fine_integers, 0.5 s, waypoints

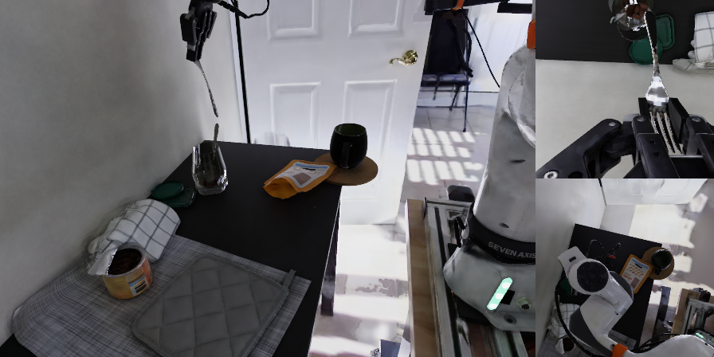R 615 -204 358, 32 5 -95, -6 100 3, 23. Camera 209 502 521, 29 -80 -53, -95 -30 -6
61475,-20385,35819,-825,28143,629,2306

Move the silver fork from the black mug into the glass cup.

64982,-20047,30314,-1893,27943,376,5
